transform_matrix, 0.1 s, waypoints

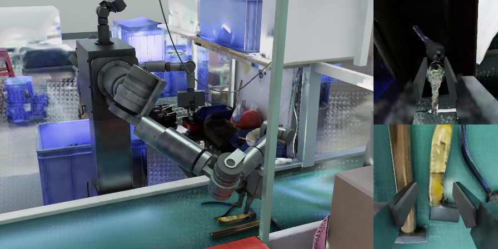R 365 -460 56, -26 -1 -97, -1 100 -1, 39. L 565 508 54, 0 -5 -100, -98 19 0, 19. Camera -334 -1657 871, 35 87 -34, 93 -37 0
right matrix: -0.965 -0.006 -0.261 0.365 -0.004 1.000 -0.009 -0.460 0.261 -0.007 -0.965 0.056; gripper: 0.039
left matrix: -0.195 -0.981 -0.004 0.565 -0.980 0.194 -0.047 0.508 0.047 -0.005 -0.999 0.054; gripper: 0.019

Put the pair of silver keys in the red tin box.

right matrix: -0.965 0.003 -0.261 0.365 0.006 1.000 -0.009 -0.460 0.261 -0.010 -0.965 0.055
left matrix: -0.184 -0.983 -0.030 0.564 -0.970 0.186 -0.159 0.491 0.162 0.000 -0.987 0.053; gripper: 0.000
